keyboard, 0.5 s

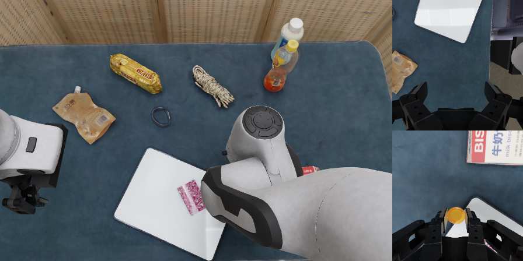R 119 793 192, 0 100 -1, 17 0 -99, 27. L -273 559 117, -2 100 -3, -3 -3 -100, 85. Camera 872, 1 93 36, 100 -1 0

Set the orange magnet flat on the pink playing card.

R> a59 s37 q8 x27
